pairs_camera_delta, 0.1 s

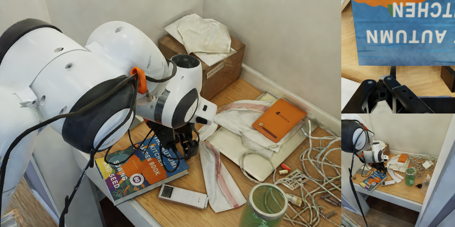R 33 110 1116, -1 69 72, -47 -64 61, 66. Camera 915, 0 -68 -74

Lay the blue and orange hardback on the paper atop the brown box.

position x=-10 y=+3 z=-2 rotation rx=+1.3 ry=+0.4 rz=-0.3
